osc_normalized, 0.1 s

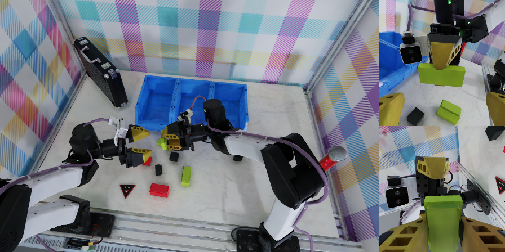R 251 59 191, -25 96 -15, -20 -20 -96, 31. L 228 114 195, 31 -95 -5, -90 -31 30, 88. Camera -128 -44 833, 57 4 -82, 10 -99 2

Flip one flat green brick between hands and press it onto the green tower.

[-0.008, -0.028, -0.034, -0.114, -0.022, 0.001, 0.50, 0.006, 0.011, -0.018, 0.074, 0.068, 0.036, -0.85]
